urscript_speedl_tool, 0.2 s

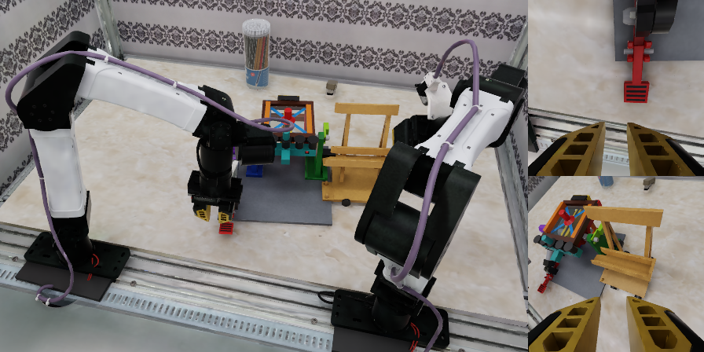R 256 537 641, -40 65 65, 92 26 30, 22. L -102 686 581, -10 99 -4, 99 10 -11, 18. Camera 755, 0 70 71, 100 1 0

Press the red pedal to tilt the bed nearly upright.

speedl(in_tool([0.000, 0.000, 0.000, 0.00, 0.00, 0.00]), a=5) # right
rq_move(195) # right
speedl(in_tool([-0.014, -0.010, 0.050, 0.06, -0.07, -0.01]), a=5) # left
rq_move(206) # left
